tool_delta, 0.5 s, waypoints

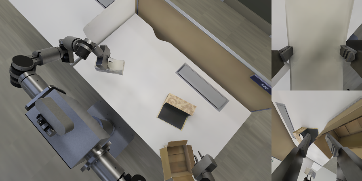R 404 1124 -160, 4 86 51, -56 44 -70, 32. L -186 1089 461, 26 96 -5, -14 -1 -99, 66. Camera 1354, 0 97 24, 100 0 0

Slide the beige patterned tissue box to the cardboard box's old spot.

R461448553511514421499 L500500500500500500459
